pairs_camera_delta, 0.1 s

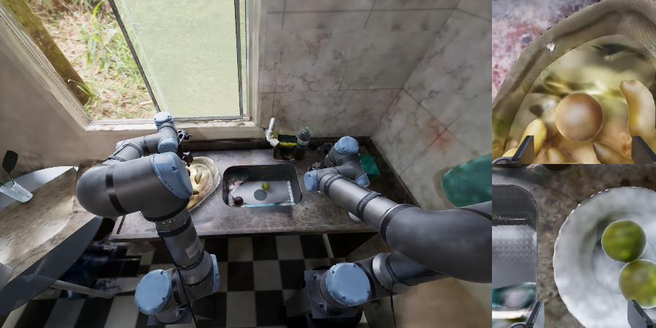R 379 63 1009, 1 43 90, 100 -3 1, 79. L -351 4 1074, 1 64 77, 97 17 -15, 88. Camera 1060, -1 -64 -77

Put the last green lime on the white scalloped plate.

R: position x=-10 y=-1 z=+10 rotation rx=-0.3 ry=+0.0 rz=+0.0 grip=-1
